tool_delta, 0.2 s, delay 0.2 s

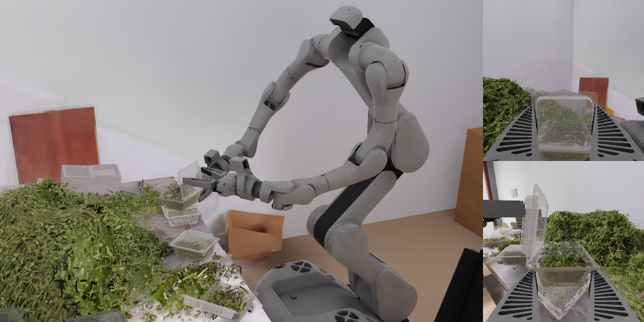R -195 802 1828, -51 17 -85, -86 0 51, 99. L -162 693 1756, -88 -1 48, 48 -1 88, 103. Camera 884, 0 34 94, 100 0 0

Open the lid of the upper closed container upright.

R501501500500500500497 L492502481499520500495
